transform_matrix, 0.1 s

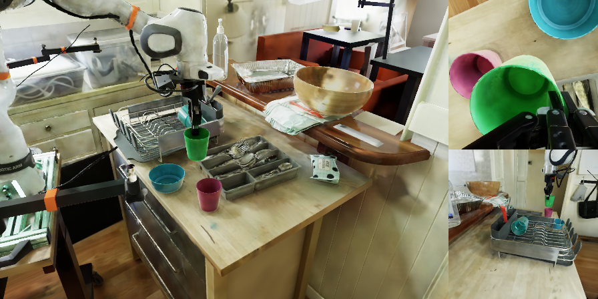R 558 -223 208, -3 -10 -99, 14 98 -10, 3. Camera 314 -1074 684, 32 79 -52, 93 -37 1
matrix: -0.989 0.145 -0.035 0.558 0.147 0.984 -0.099 -0.223 0.020 -0.103 -0.994 0.208; gripper: 0.003

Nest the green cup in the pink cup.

matrix: -0.988 0.155 -0.025 0.574 0.157 0.981 -0.110 -0.242 0.007 -0.113 -0.994 0.198; gripper: 0.000
